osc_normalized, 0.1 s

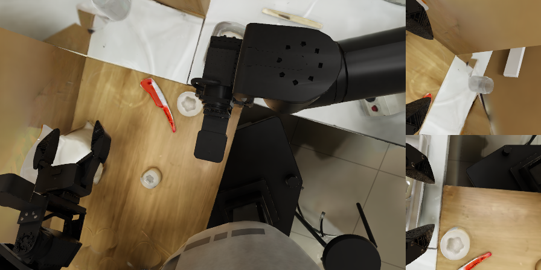R 305 -91 104, -9 6 -99, 52 85 0, 68. L 367 221 197, 79 -13 -60, -17 -99 -1, 92. Camera 281 -103 700, -6 15 -99, -35 -93 -12

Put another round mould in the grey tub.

[-0.012, 0.030, -0.002, 0.006, 0.007, -0.008, -0.46, 0.000, 0.000, 0.000, 0.000, 0.000, 0.000, -1.00]
